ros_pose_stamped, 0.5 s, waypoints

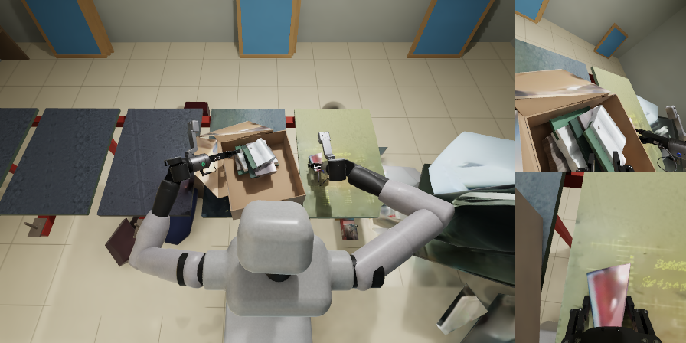R 504 -213 36, 54 7 -84, 10 -99 -2, 52. L 479 152 174, 54 -71 -46, -28 -66 70, 27. Camera -112 46 1099, 48 1 -88, 1 -100 -1
right_pose: {position: {x: 0.5039, y: -0.2133, z: 0.0359}, orientation: {x: -0.958, y: -0.047, z: -0.282, w: 0.022}}
right_gripper: {position: 0.0522}
left_pose: {position: {x: 0.4795, y: 0.1520, z: 0.1738}, orientation: {x: 0.854, y: -0.008, z: 0.320, w: 0.411}}
left_gripper: {position: 0.0269}

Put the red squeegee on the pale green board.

right_pose: {position: {x: 0.5069, y: -0.2157, z: 0.0191}, orientation: {x: -0.958, y: -0.048, z: -0.282, w: 0.018}}
right_gripper: {position: 0.0701}
left_pose: {position: {x: 0.4812, y: 0.1566, z: 0.1718}, orientation: {x: 0.871, y: -0.126, z: 0.328, w: 0.344}}
left_gripper: {position: 0.0214}
